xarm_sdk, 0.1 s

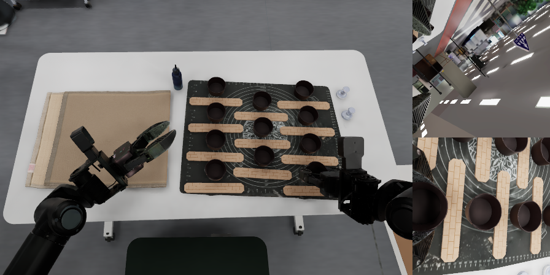R 376 -349 37, 50 2 -87, 3 -100 -1, 61. L 445 55 215, 55 -81 19, -63 -26 73, 79. Camera 152 -1 854, 38 -3 -93, -2 -100 2
right.set_servo_cartesian([376.1, -348.5, 36.9, -179.4, -29.8, 1.4])
right.set_gripper_position(558)
left.set_servo_cartesian([444.5, 55.3, 215.0, 75.5, -40.6, 43.8])
left.set_gripper_position(717)

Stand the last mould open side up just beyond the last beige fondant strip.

right.set_servo_cartesian([376.4, -349.2, 31.6, -179.8, -29.8, 1.4])
right.set_gripper_position(459)
left.set_gripper_position(726)
